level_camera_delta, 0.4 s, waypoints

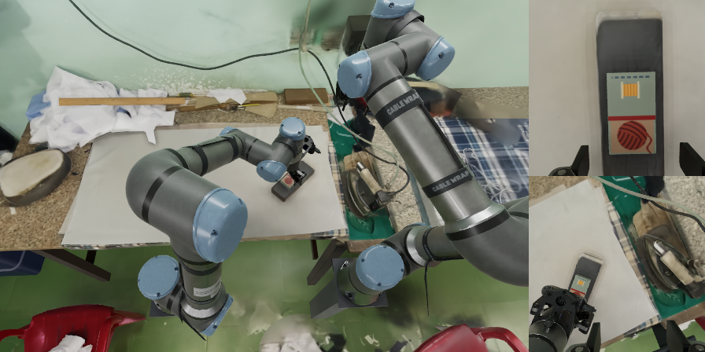R 269 660 602, 1 100 0, 94 -1 -35, 60. L 101 997 566, 3 100 3, 72 0 -70, 78. Camera 1078, 1 87 50, 100 -1 0

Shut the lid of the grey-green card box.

R500500500500500500501 L481428480501500500509
